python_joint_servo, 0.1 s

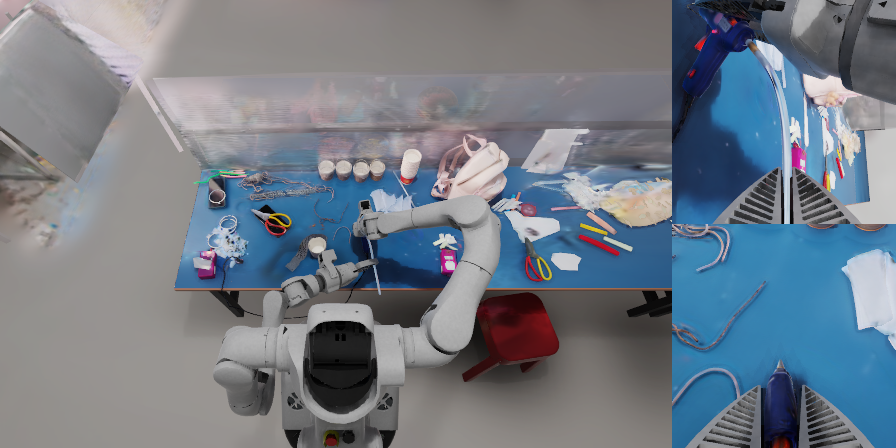R joints 55 -32 -139 -111 141 1 -42, 556 -88 45, 45 8 -89, 18 -98 0, 30. L joints 76 5 9 -132 -98 53 39, 360 -126 136, 45 -79 -41, 7 -42 90, 6. Camera -125 -2 1328, 48 1 -88, 0 -100 -1
right.servo_j([0.954, -0.561, -2.417, -1.934, 2.455, 0.012, -0.727])
right.gripper.move(0.030)
left.servo_j([1.328, 0.091, 0.151, -2.303, -1.719, 0.932, 0.685])
left.gripper.move(0.006)

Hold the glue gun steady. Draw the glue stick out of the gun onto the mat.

right.gripper.move(0.000)
left.servo_j([1.355, 0.084, 0.155, -2.334, -1.719, 0.923, 0.704])
left.gripper.move(0.000)
